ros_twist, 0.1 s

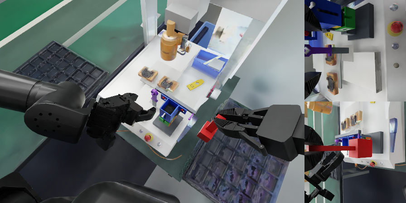R 324 -135 355, 27 63 -73, -92 39 -1, 10. L 395 84 178, 62 -25 -74, 38 92 1, 74. Camera 160 -9 711, 42 12 -90, 26 -96 0

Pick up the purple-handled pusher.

right_twist: {linear: {x: 0.000, y: 0.000, z: 0.000}, angular: {x: 0.00, y: 0.00, z: 0.00}}
right_gripper: {position: 0.000}
left_twist: {linear: {x: 0.032, y: -0.025, z: -0.021}, angular: {x: 0.00, y: 0.00, z: 0.00}}
left_gripper: {position: 0.064}
